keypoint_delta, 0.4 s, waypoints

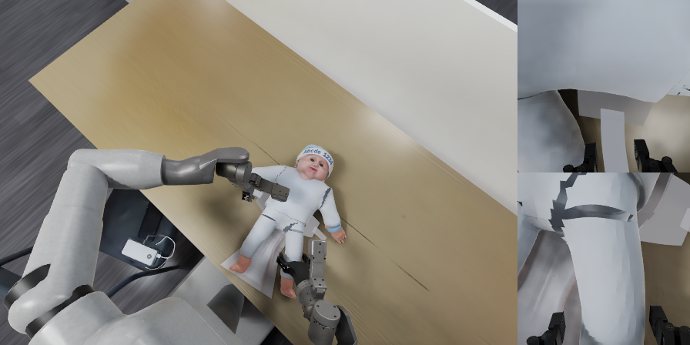R 110 876 -21, -15 83 54, 98 21 -6, 72. L -15 879 189, 18 98 -2, -31 4 -95, 33. Camera 937, 0 96 28, 100 0 0

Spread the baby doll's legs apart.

R506470501497498501506500500 L486476498498500495501500503
